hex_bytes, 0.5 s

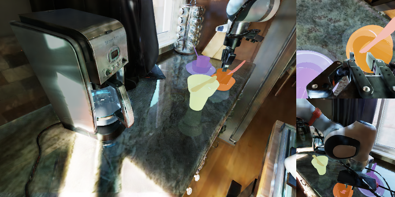R 406 329 700, -2 99 -12, -20 -12 -97, 26. Camera 420, 1 61 79, 100 -1 0

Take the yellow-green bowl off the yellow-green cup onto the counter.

51EB7B57473C7FD80B9F6
